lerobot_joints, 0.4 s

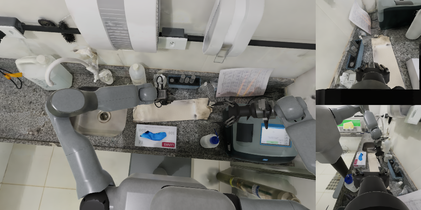R joints 100 17 -141 101 67 2 -72, 381 -217 237, -2 78 -62, 100 3 1, 86. L joints 133 64 -77 -98 -74 20 9, 505 -31 59, 26 -51 -82, -97 -11 -23, 30. Camera 171 31 1082, 26 2 -96, 9 -100 0
{"right_j1.pos": 100.1, "right_j2.pos": 16.8, "right_j3.pos": -141.4, "right_j4.pos": 100.9, "right_j5.pos": 66.7, "right_j6.pos": 2.0, "right_j7.pos": -72.0, "right_grip.pos": 96, "left_j1.pos": 132.9, "left_j2.pos": 63.9, "left_j3.pos": -77.2, "left_j4.pos": -98.2, "left_j5.pos": -74.3, "left_j6.pos": 19.5, "left_j7.pos": 9.0, "left_grip.pos": 34}

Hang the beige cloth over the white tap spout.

{"right_j1.pos": 100.0, "right_j2.pos": 16.8, "right_j3.pos": -141.4, "right_j4.pos": 100.9, "right_j5.pos": 66.7, "right_j6.pos": 2.0, "right_j7.pos": -72.0, "right_grip.pos": 97, "left_j1.pos": 137.9, "left_j2.pos": 66.8, "left_j3.pos": -76.6, "left_j4.pos": -94.7, "left_j5.pos": -73.5, "left_j6.pos": 17.8, "left_j7.pos": 7.0, "left_grip.pos": 33}
